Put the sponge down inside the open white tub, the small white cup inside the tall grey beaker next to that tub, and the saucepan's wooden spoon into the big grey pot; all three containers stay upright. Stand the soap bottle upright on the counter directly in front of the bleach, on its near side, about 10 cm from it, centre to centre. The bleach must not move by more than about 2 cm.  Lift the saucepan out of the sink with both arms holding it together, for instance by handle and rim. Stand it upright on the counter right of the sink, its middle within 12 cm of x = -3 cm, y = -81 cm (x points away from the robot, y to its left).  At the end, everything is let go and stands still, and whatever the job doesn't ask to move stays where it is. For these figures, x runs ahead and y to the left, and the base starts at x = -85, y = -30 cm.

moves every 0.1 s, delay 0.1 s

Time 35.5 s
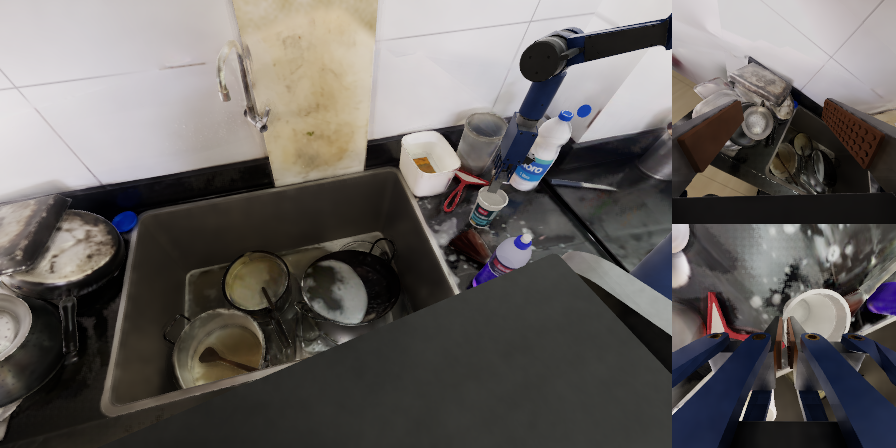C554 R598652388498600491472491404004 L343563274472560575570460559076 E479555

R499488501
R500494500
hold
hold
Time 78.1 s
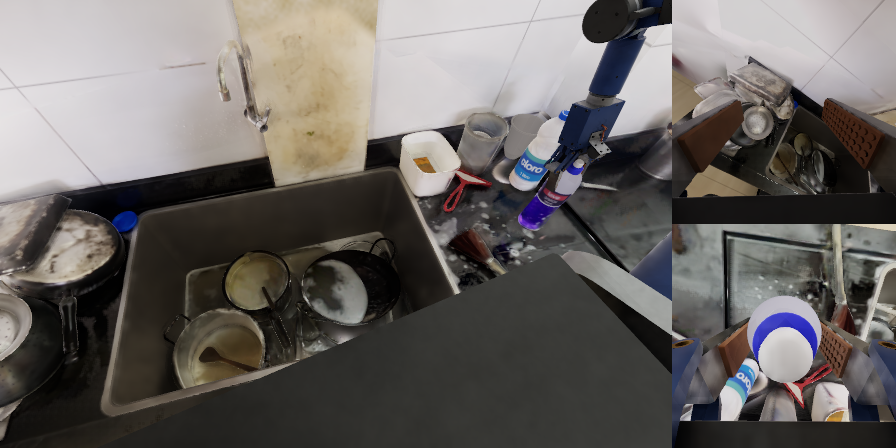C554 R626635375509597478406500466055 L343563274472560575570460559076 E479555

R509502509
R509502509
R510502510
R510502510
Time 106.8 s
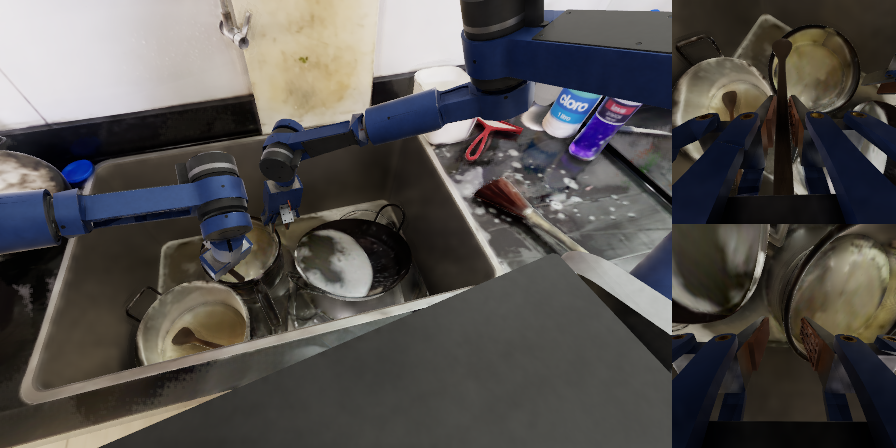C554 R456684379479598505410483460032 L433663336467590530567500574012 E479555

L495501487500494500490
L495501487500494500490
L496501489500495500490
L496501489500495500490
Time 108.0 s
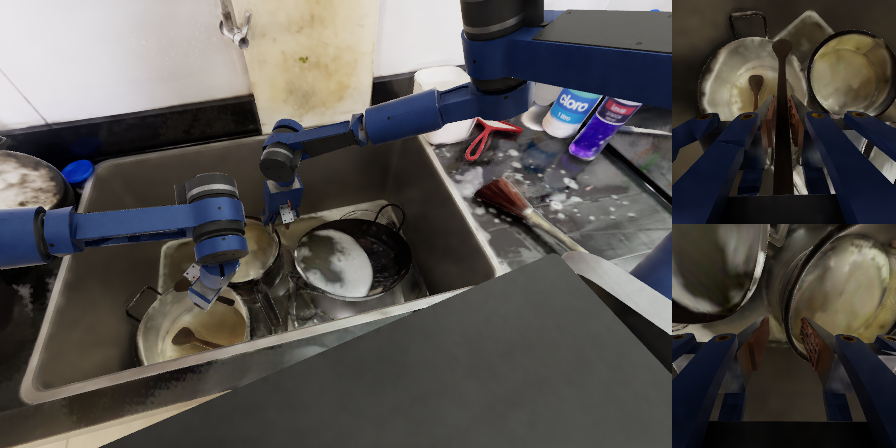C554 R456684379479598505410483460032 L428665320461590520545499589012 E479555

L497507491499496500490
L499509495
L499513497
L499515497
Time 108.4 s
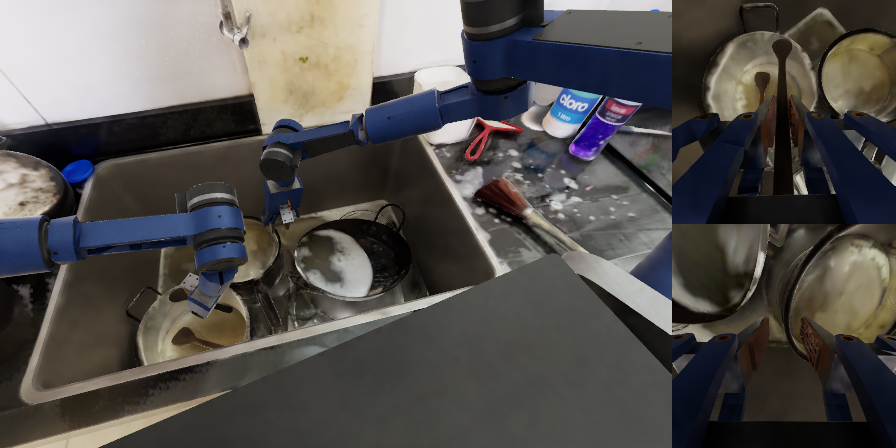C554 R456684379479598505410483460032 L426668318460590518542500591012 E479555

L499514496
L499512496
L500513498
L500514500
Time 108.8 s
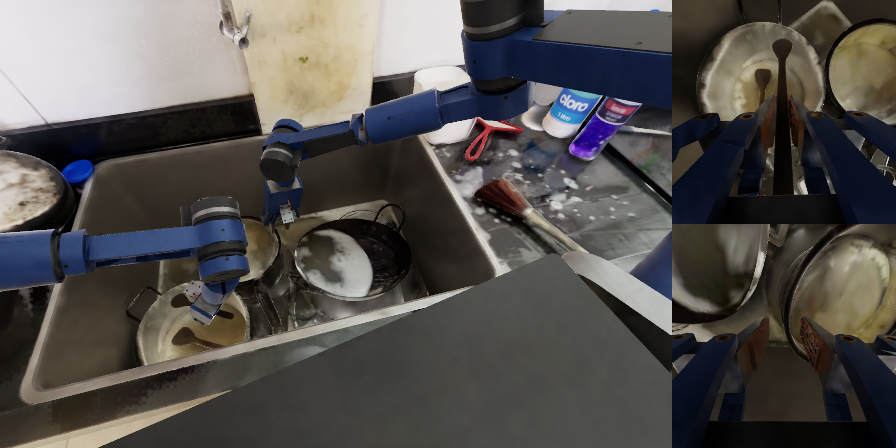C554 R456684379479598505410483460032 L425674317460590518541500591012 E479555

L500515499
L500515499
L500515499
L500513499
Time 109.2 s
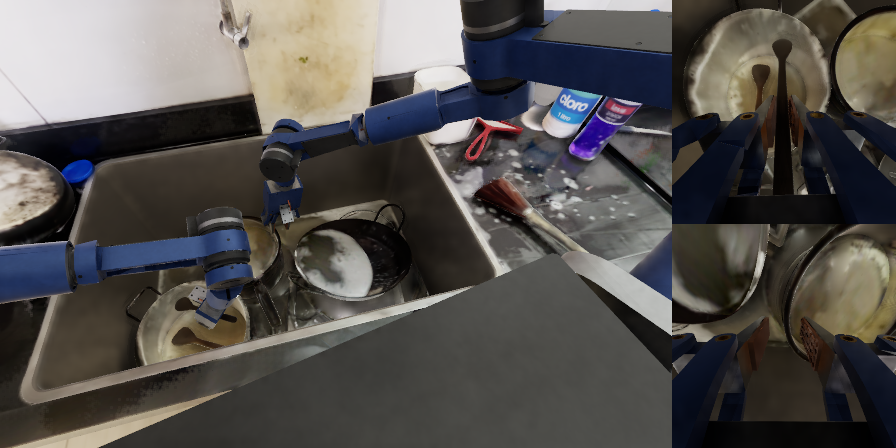C554 R456684379479598505410483460032 L425680317460590518541500591012 E479555

L501513499
L501515499
L500514499
L500514499
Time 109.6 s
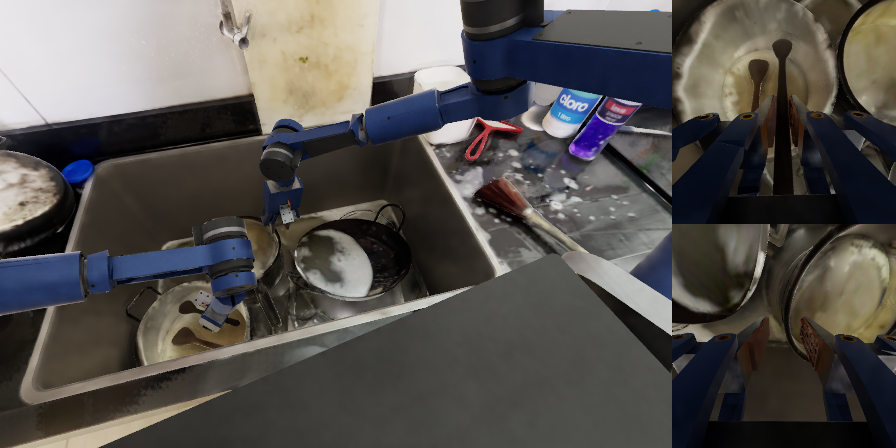C554 R456684379479598505410483460032 L425685317460590518541500591012 E479555

L500512500
L501511499
L501509499
L500509499
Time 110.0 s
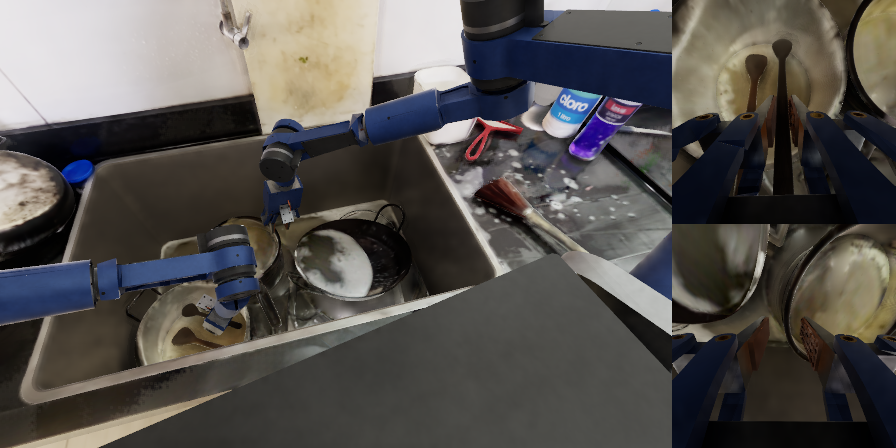C554 R456684379479598505410483460032 L426689317460590518541500591012 E479555

L500509500
L500508499
L500507499
L500506500
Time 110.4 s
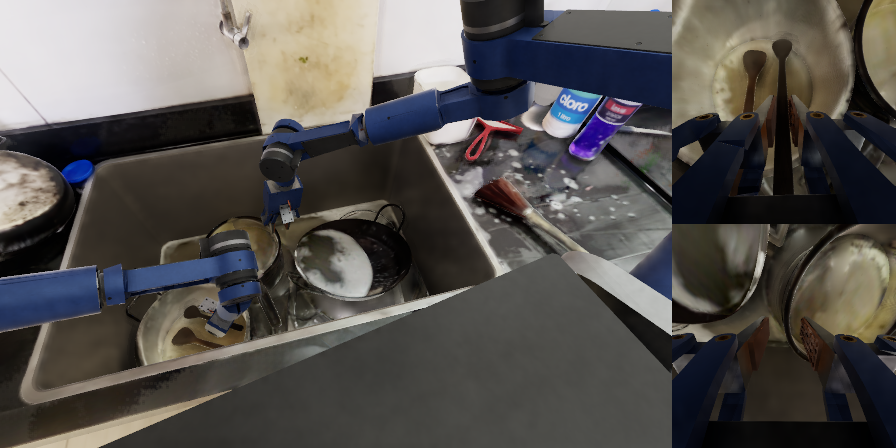C554 R456684379479598505410483460032 L425692317460590518541500591012 E479555

L500506500
L500505500
L501505499
L501505499
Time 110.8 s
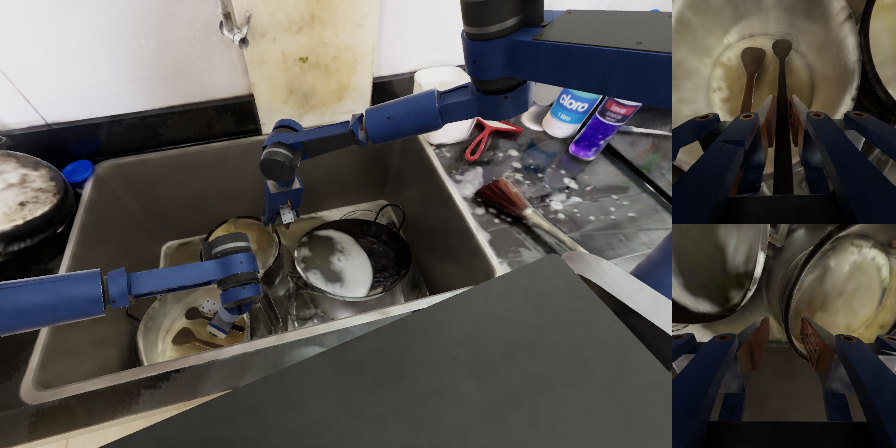C554 R456684379479598505410483460032 L426695317460590518541500591012 E479555

L500504500
L500503500
L500503500
L500503500
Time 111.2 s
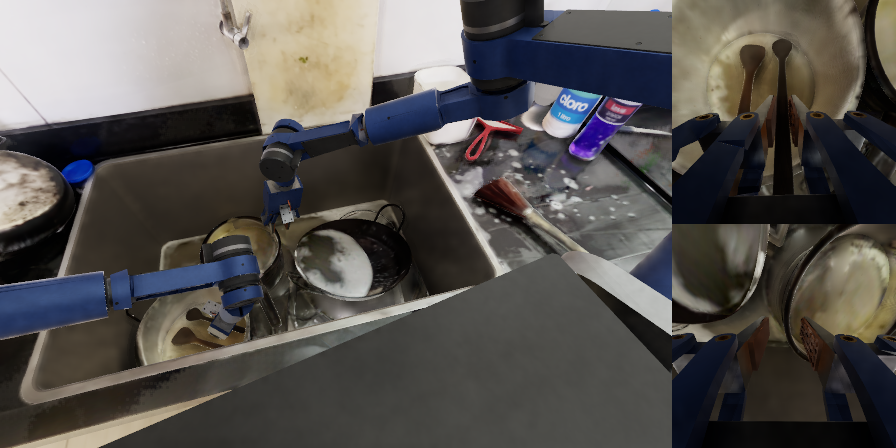C554 R456684379479598505410483460032 L426696317460590518541500591012 E479555

L500503500
L500503500
L500503500
L500503500
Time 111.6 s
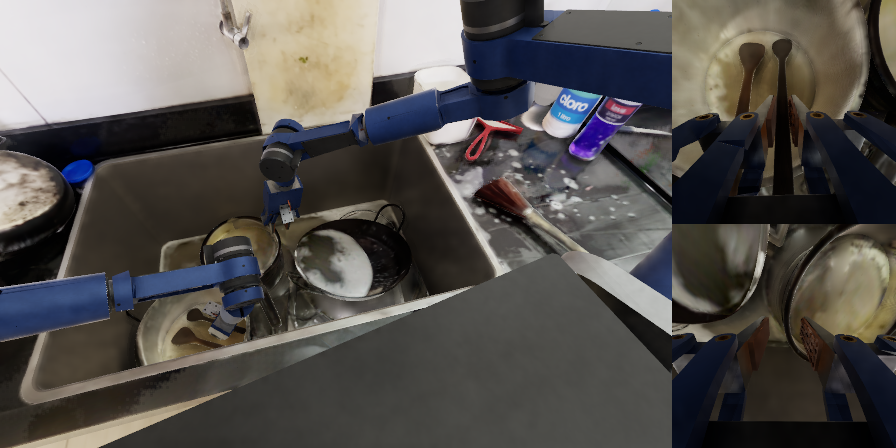C554 R456684379479598505410483460032 L426697317460590518541500591012 E479555

L500503500
L500503500
L500503500
L500503500
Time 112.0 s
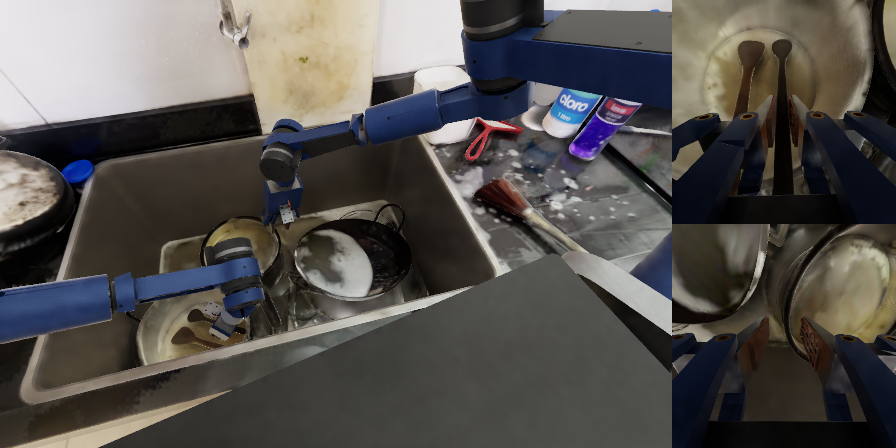C554 R456684379479598505410483460032 L426698317460590518541500591012 E479555

L500503500
L500502500
hold
hold
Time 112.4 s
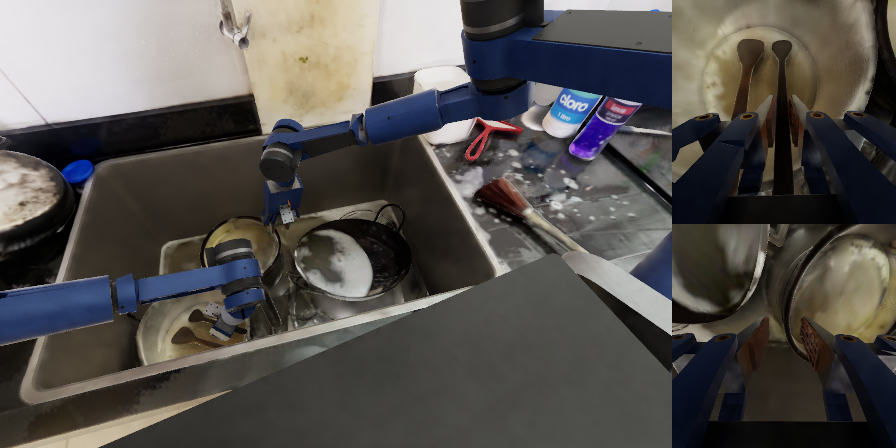C554 R456684379479598505410483460032 L426698317460590518541500591012 E479555

hold
L500501500500500500522
L500501500500500500522
L500501500500500500519
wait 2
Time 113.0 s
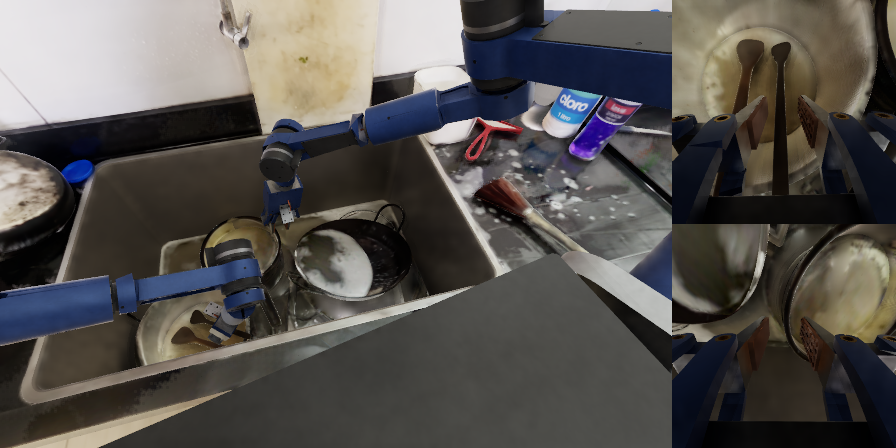C554 R456684379479598505410483460032 L426698317460590518541500591032 E479555

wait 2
L500494500
L500488500
L501487500
L499487500
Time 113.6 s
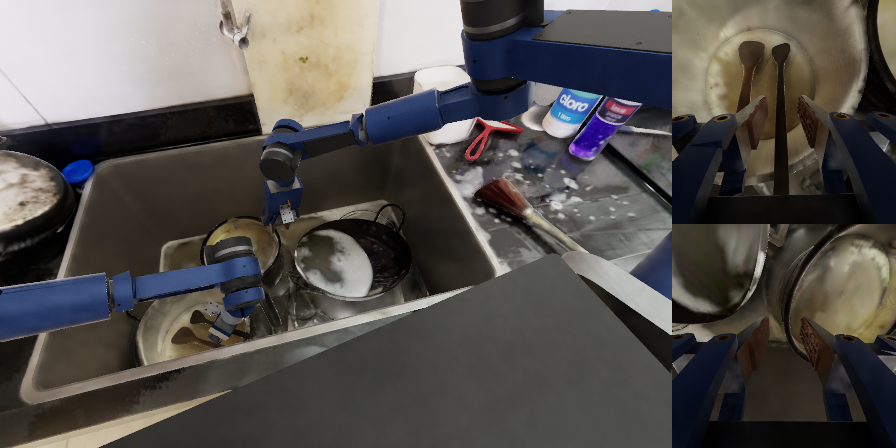C554 R456684379479598505410483460032 L426695316460590518542500591032 E479555

L499486501
L500487501
L500492501
L500491501
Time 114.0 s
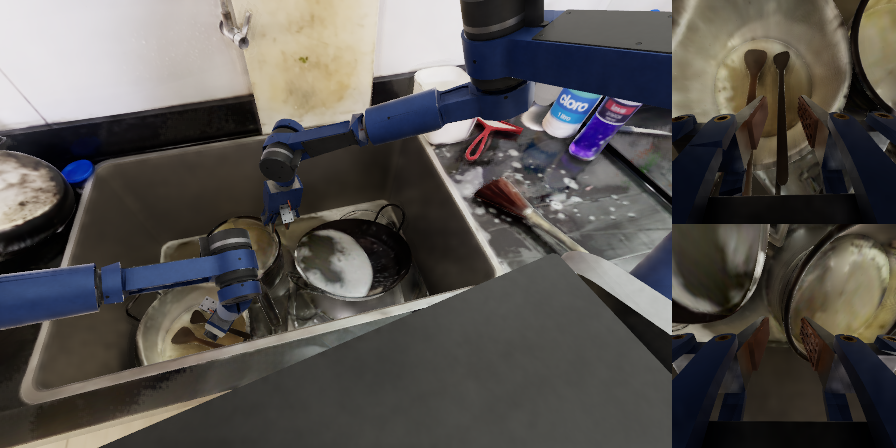C554 R456684379479598505410483460032 L426690316460590518542500591032 E479555

L499488500
L499486500
L500486500
L500487501
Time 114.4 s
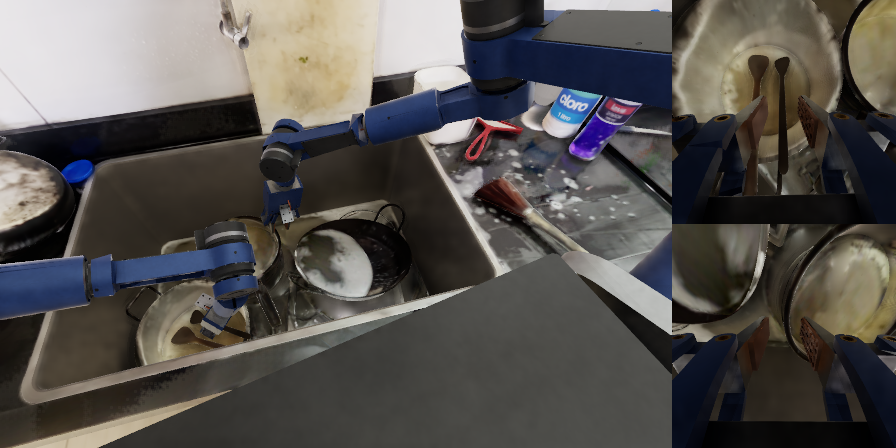C554 R456684379479598505410483460032 L426684316460590518542500591032 E479555

L500486501
L500491501
L500498501
hold
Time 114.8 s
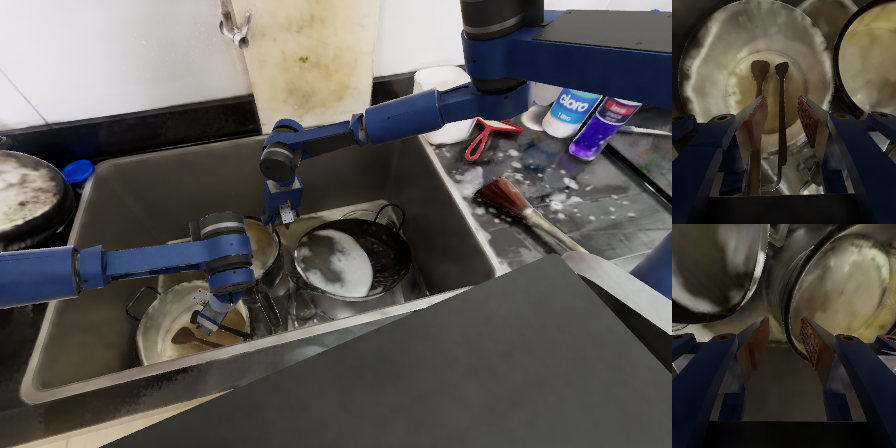C554 R456684379479598505410483460032 L426680316460590518542500591032 E479555

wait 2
L499501500
L498503501498502499500
L497505503496504498500
L495506506495506497500
L493507507493507496500
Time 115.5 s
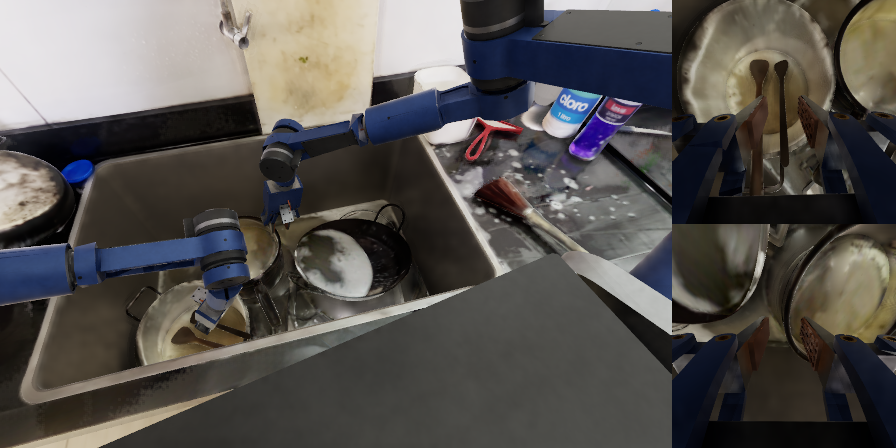C554 R456684379479598505410483460032 L425682317464592516547504588032 E479555

L492507509493508495500
L491507512493510494500
L490507515493511493500
L489505518495511493500
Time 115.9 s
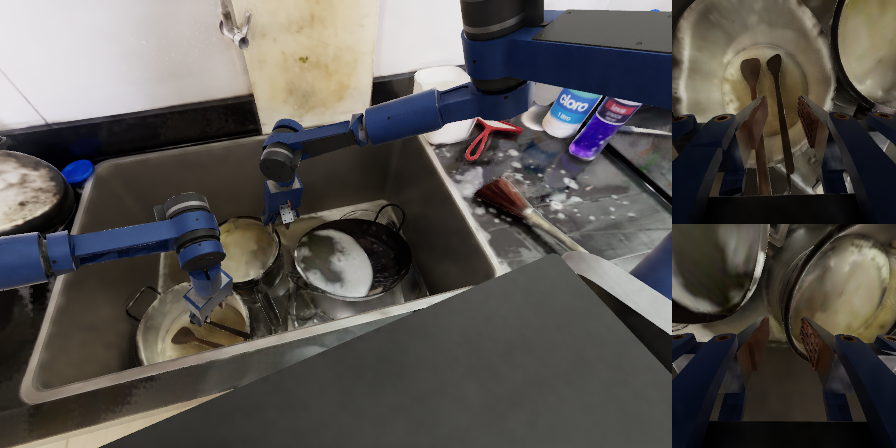C554 R456684379479598505410483460032 L423685322475596510561508579032 E479555

L489503520496511492500
L488501523497511491500
L487498527500511491500
L486496528502511492500
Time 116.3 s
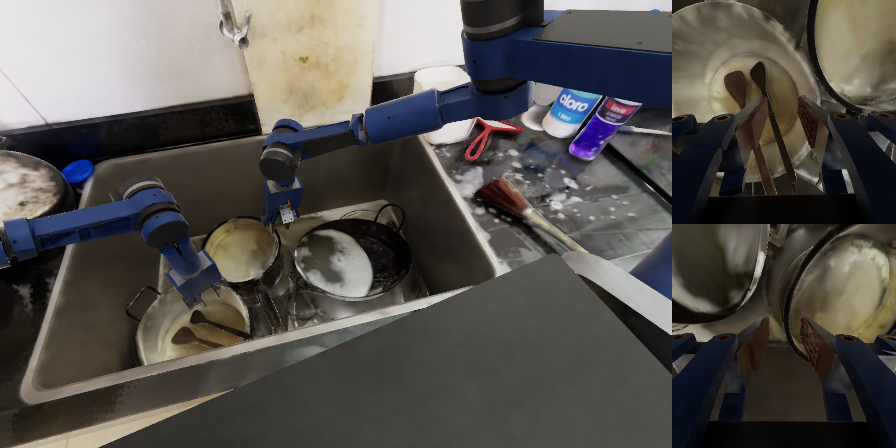C554 R456684379479598505410483460032 L419685332490599510576501565032 E479555

L484494529503511493500
L484492529504510494500
L483491530504509494500
L483491528505507495500
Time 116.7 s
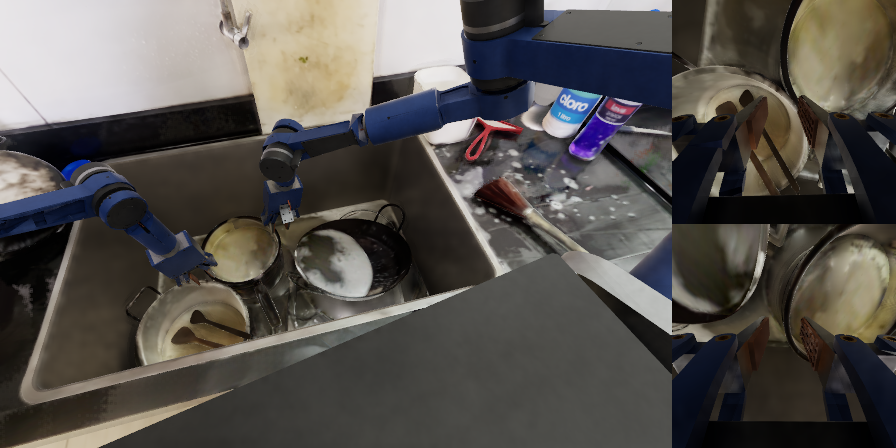C554 R456684379479598505410483460032 L412682344502599516585490551032 E479555

L484491524505506497500
L486492520505505498500
L489494515504503498500
L493496508
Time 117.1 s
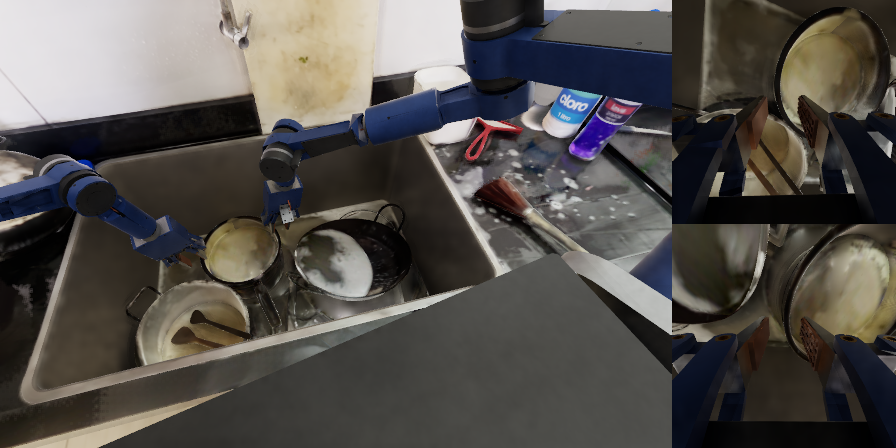C554 R456684379479598505410483460032 L408678352507597522588483544032 E479555

L497499503
hold
hold
hold
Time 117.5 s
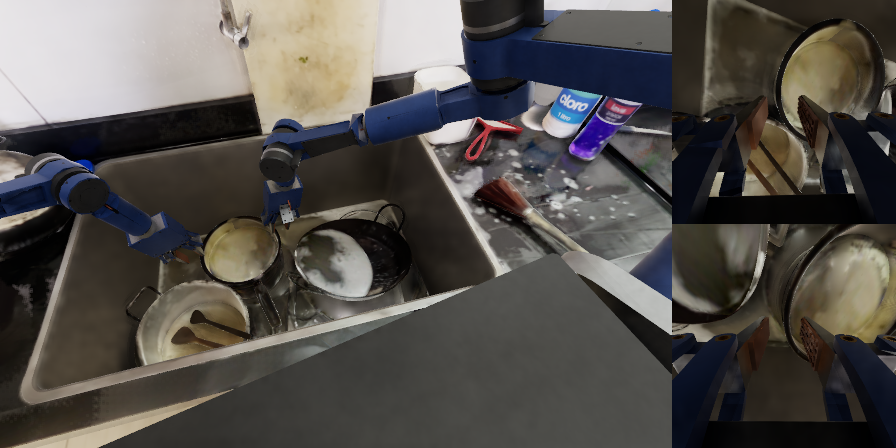C554 R456684379479598505410483460032 L406678354508597523588482544032 E479555

hold
R499503499503501502500 L500506502500501500500
R498505499507502504500 L499512503
R500508498508501503500 L499515503
R500507499506500502500 L500513503
R499506498506501503500 L500512503
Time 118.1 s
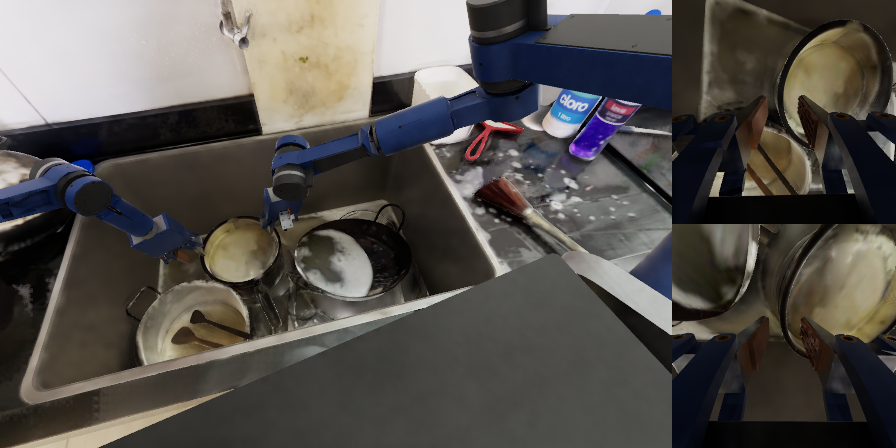C554 R455685378474595515410482460032 L405682356508597523588482543032 E479555

R499506498507502503500 L500512502
R500507497507501503500 L499512502501501500500
R499506498506500503500 L499511502
R500505499504500501500 L499509502
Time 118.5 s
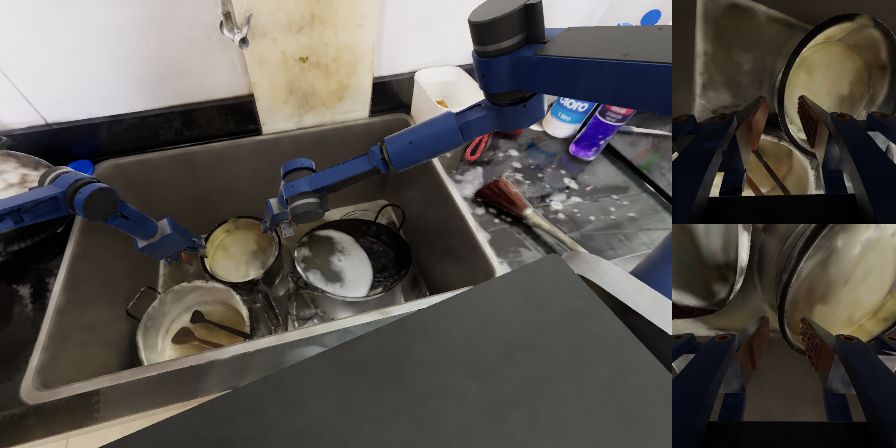C554 R454687378470592526410482460032 L405687357508597524589482543032 E479555

R499507500 L501507502
R498508501 L501507501
R498507502 L501507501
R498507501 L501507501
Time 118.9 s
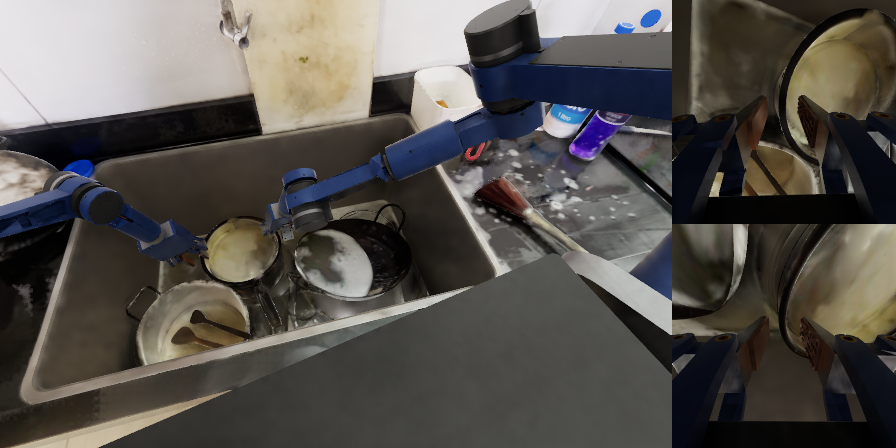C554 R454689379470591527410483460032 L405689358508597524589482542032 E479555

R498506501 L501506501
R499505501 L501505500
R499505501 L500505500
R498505501 L500505501
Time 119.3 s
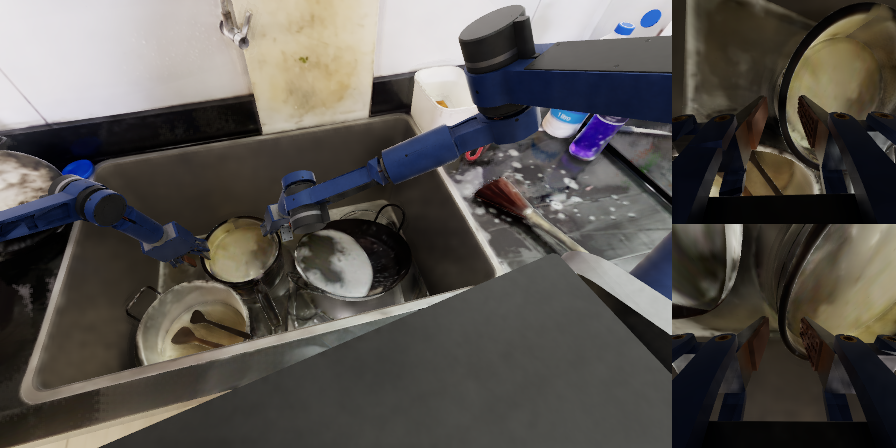C554 R453691379470591527410483460032 L405691358508597524589482542032 E479555

R498505501 L501504501
R499504500 L501504500
R499503500 L500503500
R499503500 L500503500
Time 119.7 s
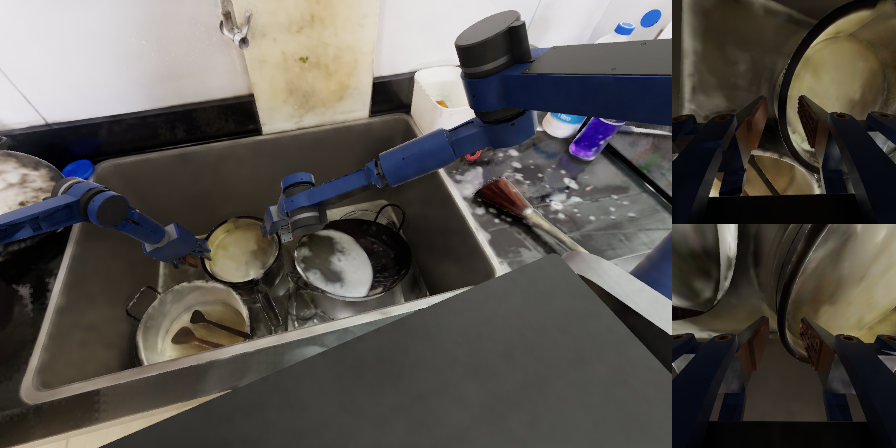C554 R452693380470591527410482460032 L405693359508597524589482542032 E479555

R500504501 L500503501
R499504501 L500504501
R499503500 L500503500
R499503501 L501503501
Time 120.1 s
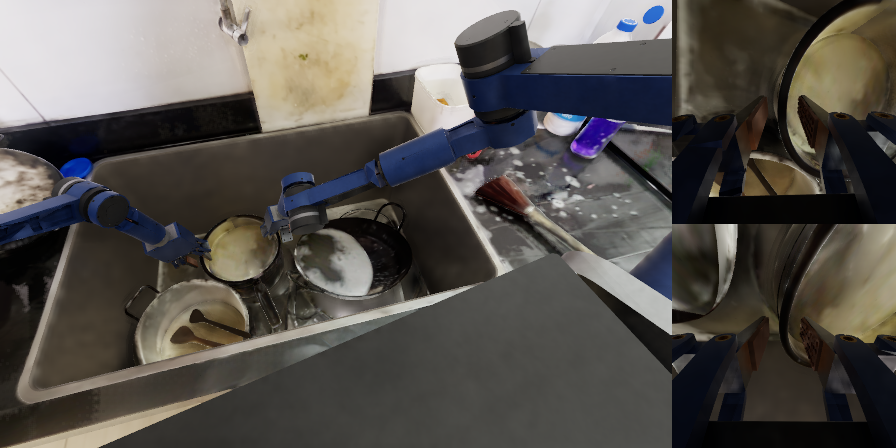C554 R453693380470591527410483460032 L406693359508597524589482542032 E479555

R499503501 L501502501
R499503501 L500502500
R499503501 L500503500
R500503501 L500503501
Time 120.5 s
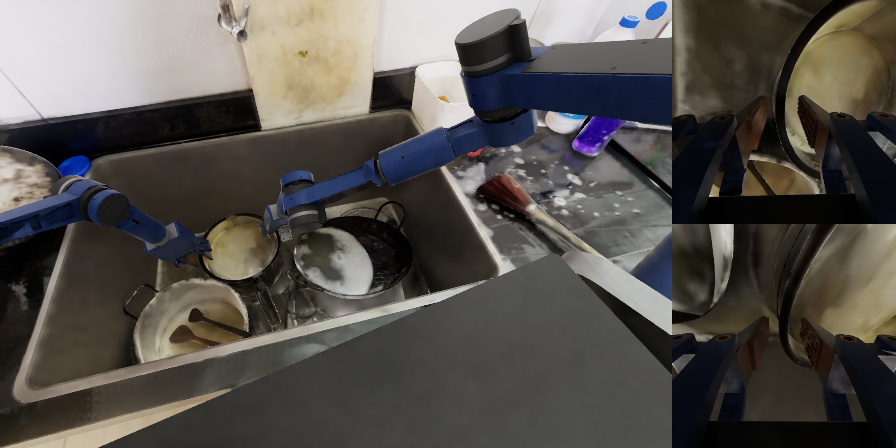C554 R452686376470591527410482459032 L406685354508597524589482542032 E479555

R499503501 L500503500
R499503500 L500503500
R499503500 L500503501
R500501500500500500468 L500501501500500500468
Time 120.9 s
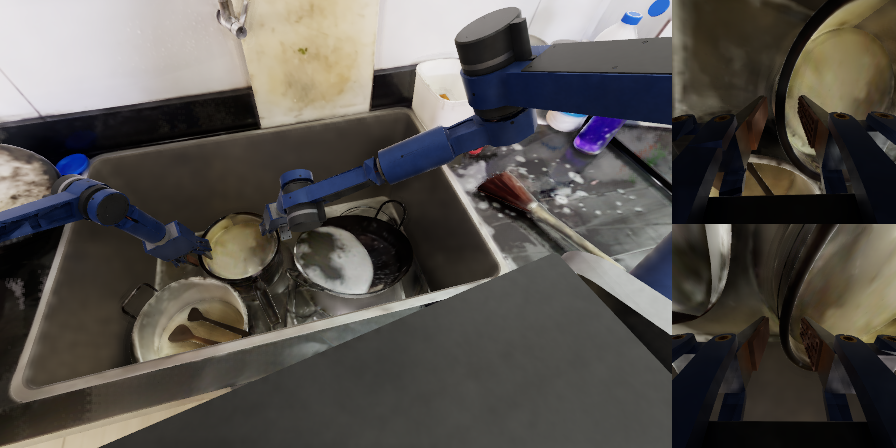C555 R456689377470591527410483460032 L410688355508597524589482542032 E479555

R500501500500500500468 L500501500500500500468
R500500500500500500480 L500501500500500500479
R500500500500501500492 L500500500500499500491
R500501500500501501492 L500500500500499500491
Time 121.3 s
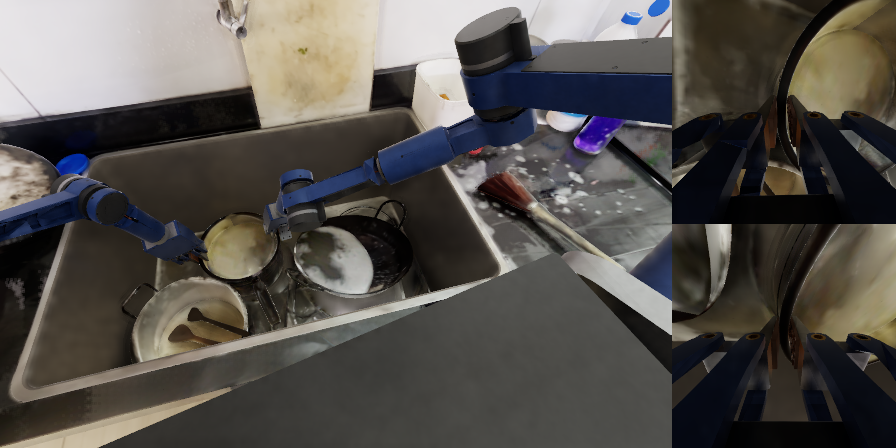C555 R456689377470591527411483458009 L410688356508597524589482541010 E479555

R500501500499501501492 L500501500500499500491
hold
hold
hold
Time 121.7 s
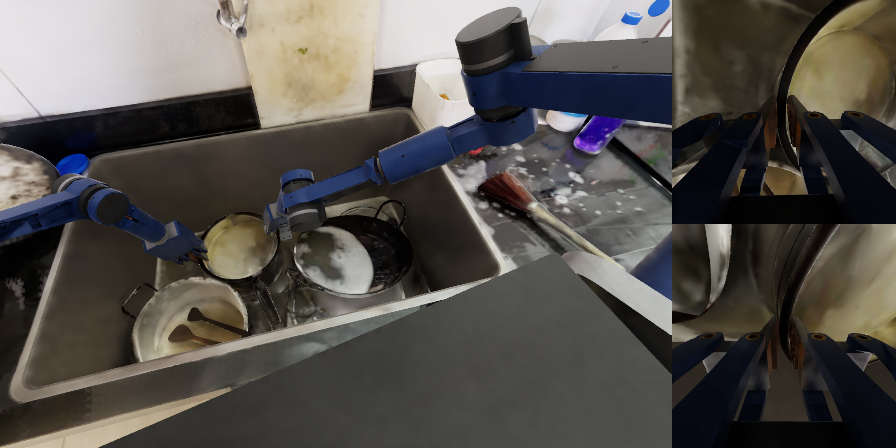C555 R456689377470591527411482459009 L410688356508597524589482542010 E479555

hold
R500497500500500499492 L500497500499499500491
R500494501 L499494499499498500491
R498489500 L500489500
R499486500 L500486501
R500486501 L500486501
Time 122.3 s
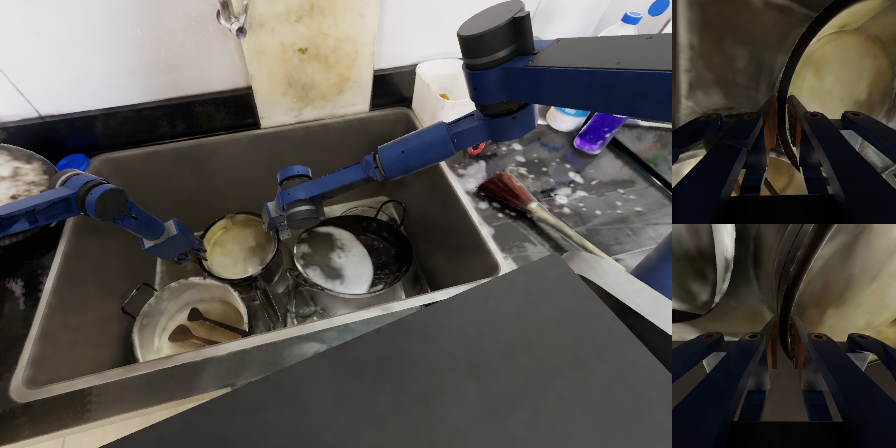C555 R456685376471592527410483460009 L410684354507597523589483543010 E479555

R500492501 L499492501
R499491501 L499492501
R499488500 L500488501
R500486501 L500486501
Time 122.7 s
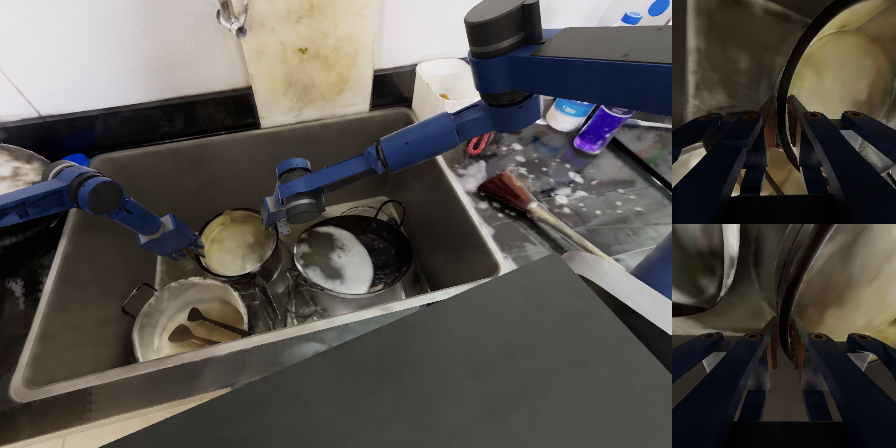C555 R456681376471592526410483460009 L410680354507597523589483543010 E479555

R500485501 L500486501
R499485501 L499486501
R499486501 L499486501
R500486501 L499486501
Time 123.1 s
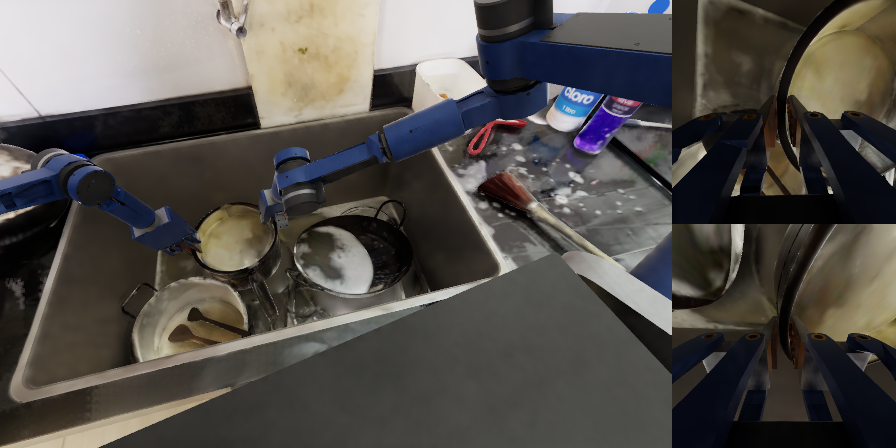C555 R456675376471592526410483460009 L410674354508597523588483543010 E479555

R500486501 L500486501
R499486501 L500486501
R499485501 L499485501
R500485501 L500485501
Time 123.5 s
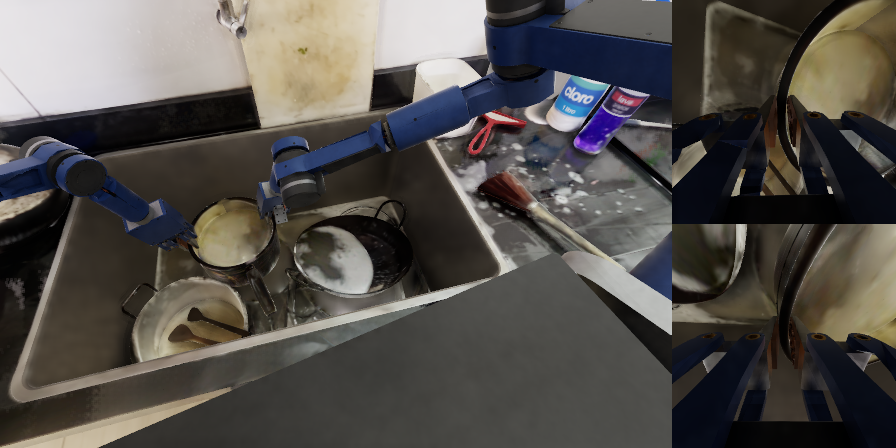C555 R456669376471592526410483460009 L410668354507597523588483543010 E479555

R500486501 L500486501
R499486501 L499486501
R499486501 L499486501
R500486501 L500486501
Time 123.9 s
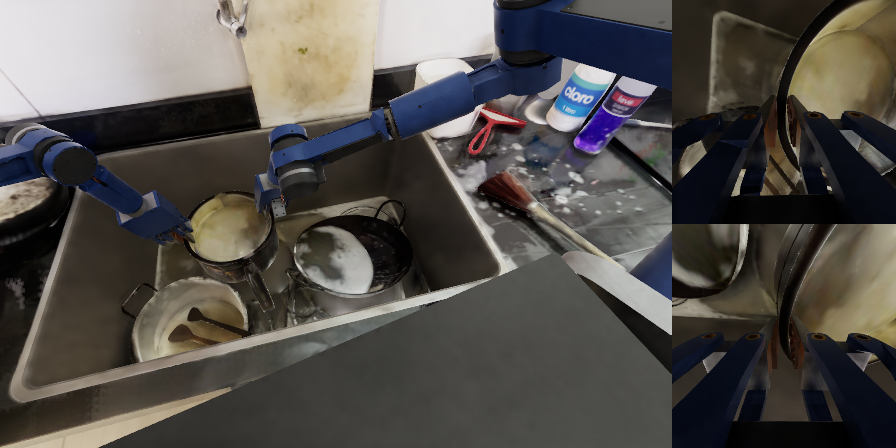C555 R456663376471592526410483460009 L410662354507597523588483543010 E479555

R500485501 L500486501
R499485501 L500486501
R499486501 L500486501
R500486501 L499486501
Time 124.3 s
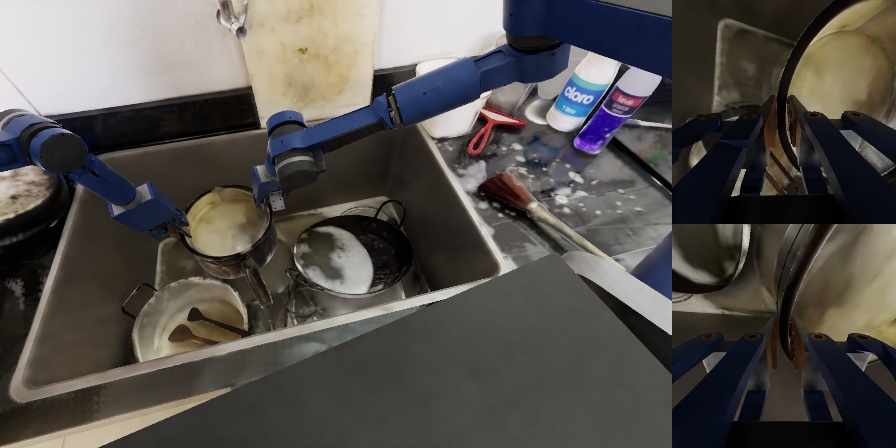C555 R456657376471592526410483460009 L410656354507597523588483544010 E479555

R500485501 L499485501
R499485501 L500486501
R502486501 L502487501
R505487501 L504487500
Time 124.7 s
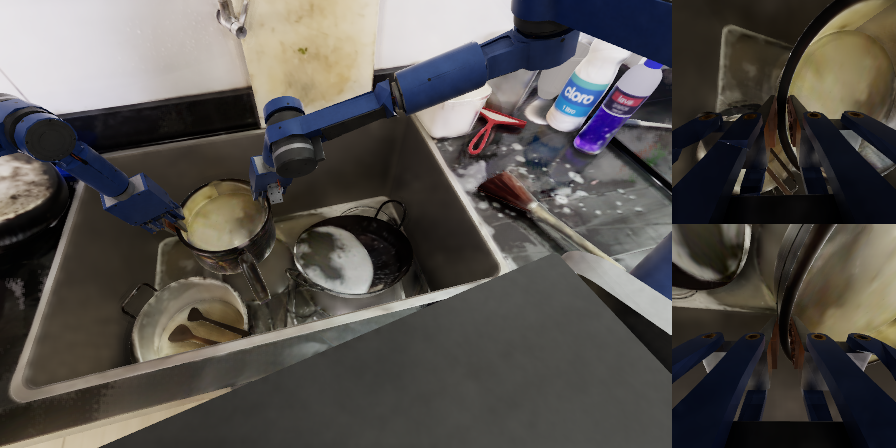C555 R456651376471592526410483460009 L410650354507597523588483543010 E479555

R505487501 L505487500
R505486501 L506487501
R504489501 L505489501
R504489501 L504489500
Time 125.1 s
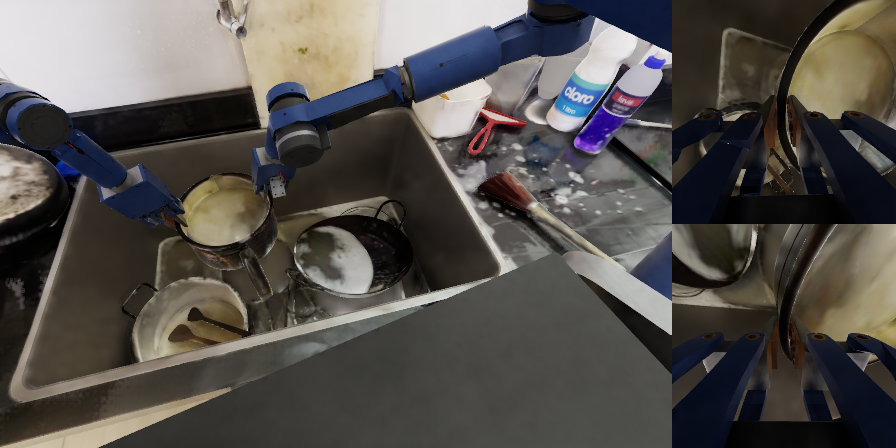C555 R459646376471592526410483460009 L412645354507597523588483544010 E479555

R505488500 L505488500
R506486501 L506487501
R506486501 L506487501
R504489501 L505489500
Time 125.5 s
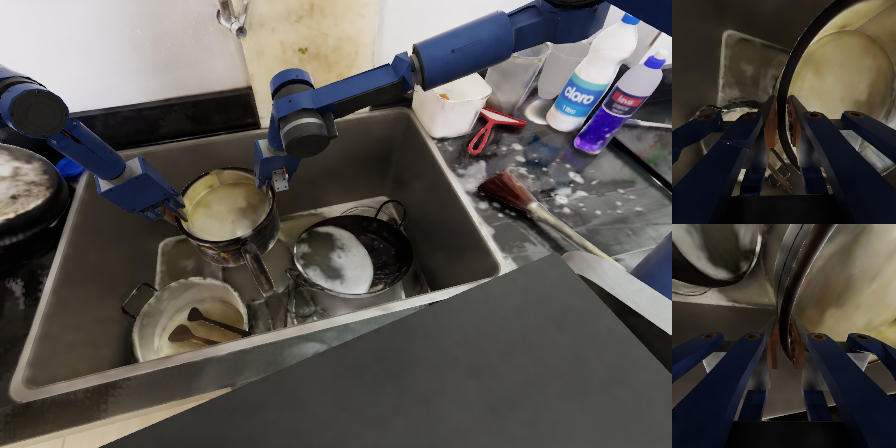C555 R461641376471592526410483460009 L415640354507597523588483543010 E479555

R505490501 L506490500
R507490500 L508490499
R509489502 L509489499500499500491
R509489502501498500492 L509489499
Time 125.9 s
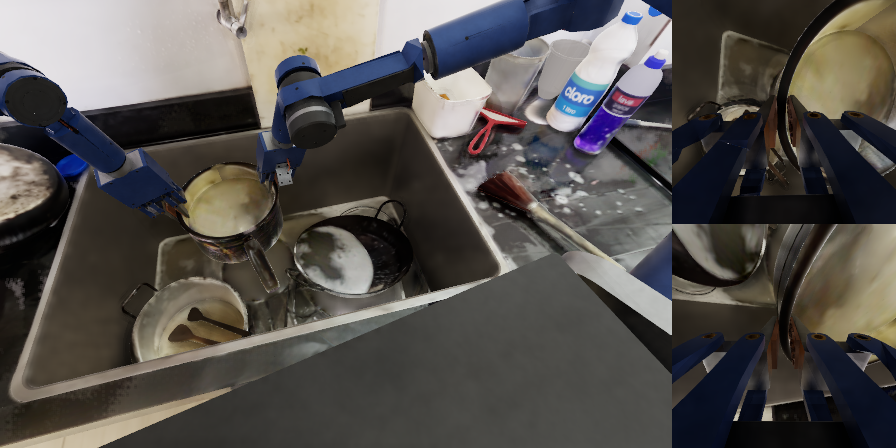C555 R464637376471592526410483459009 L418636354507597523588483544010 E479555

R508489501 L510489499
R509489501 L510489499500499500491
R505493500 L506494500
R505492501 L506493500
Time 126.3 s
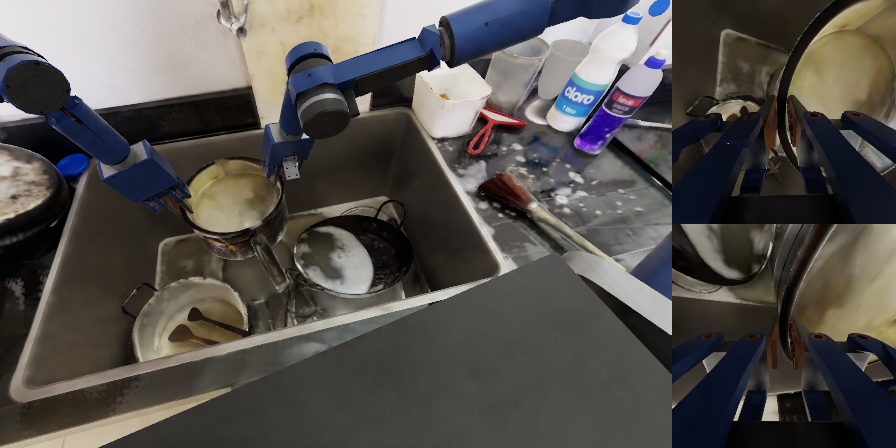C555 R467633376471592526411483458009 L421632353507597522588483545010 E479555

R507490501500498500492 L507491499
R509489502 L509489499501499500491
R509489501 L510489500
R508489501500499500492 L509490500
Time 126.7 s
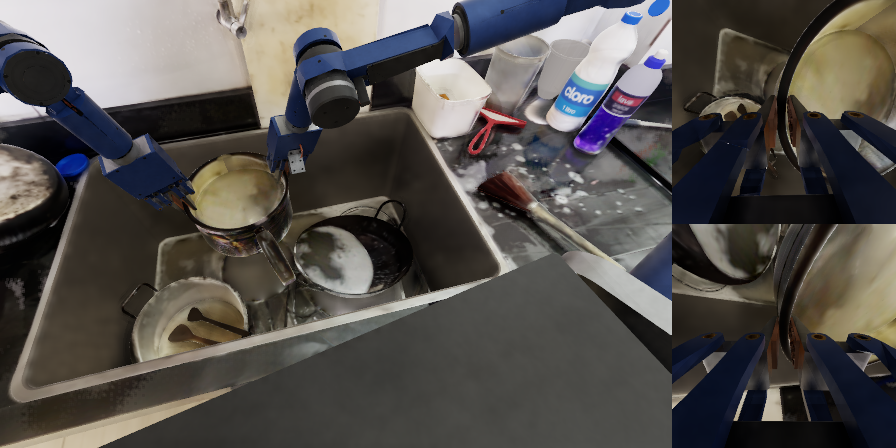C555 R470628376470592526411483457009 L425628353507597523587483546010 E479555

R508490501 L509490499500500500491
R505493500 L506493499
R506494500501498500492 L507494500
R509493501 L510493499500499500491
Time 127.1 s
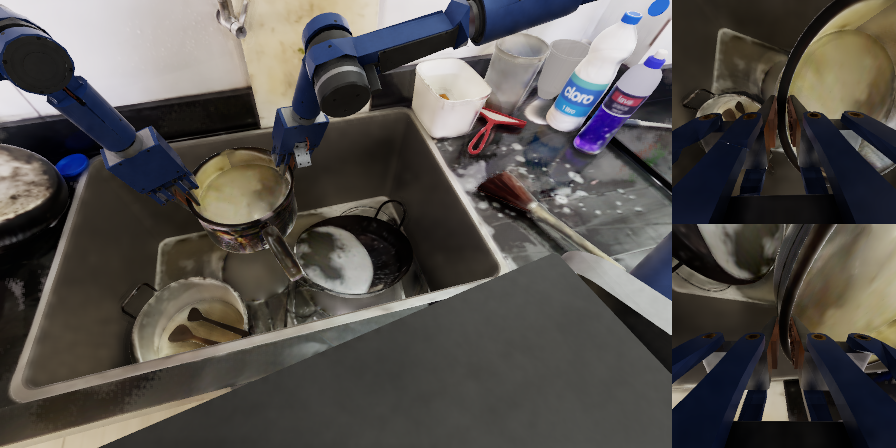C555 R473625376470592525412483456009 L428624352507597523587483547010 E479555

R511492501 L511493499
R511491501 L512492499
R511491501 L512492499
R511492500500498500492 L512492499500499500491
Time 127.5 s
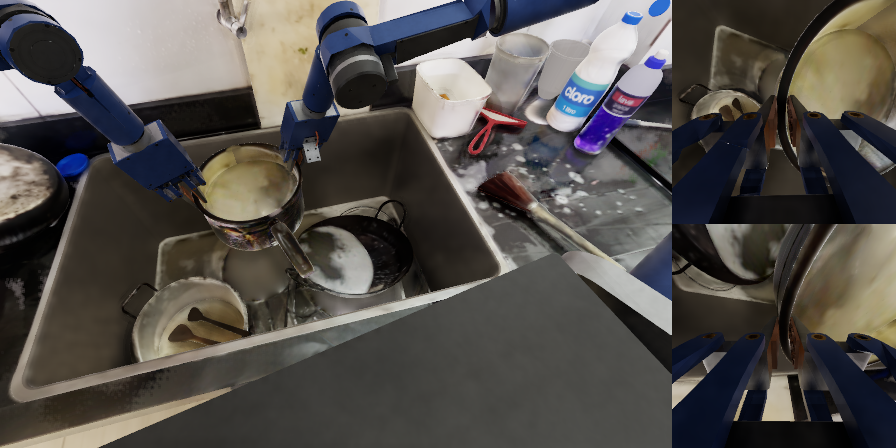C555 R478622376470592525412483455009 L433621352506597523586483548010 E479555

R511492500 L511492499
R507494502 L507495500
R507494501 L507495500
R509493500 L510493499
